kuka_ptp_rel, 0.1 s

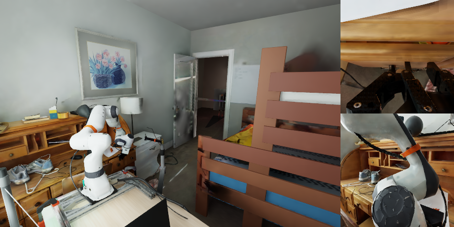R joints -42 51 -7 -105 83 150 49, 446 -438 110, 49 9 -87, 16 -99 -1, 30. Camera -1081 362 971, 68 -70 -21, -72 -70 0

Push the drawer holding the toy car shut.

PTP_REL {A1 0.19, A2 0.09, A3 -0.01, A4 0.18, A5 0.01, A6 0.00, A7 0.19}
GRIP(30.0)
